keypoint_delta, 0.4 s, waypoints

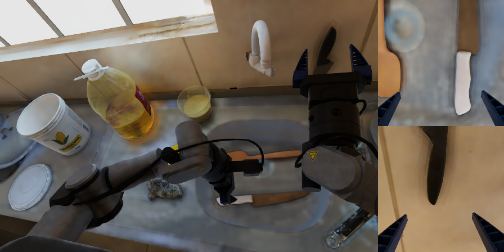R 191 447 442, 23 -8 97, -97 4 23, 85. L -95 748 271, 21 98 5, 0 5 -100, 101. Camera 829, -25 80 55, 95 30 0

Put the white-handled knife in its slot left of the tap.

R500502500495497502503497499 L498512491499497551501503445
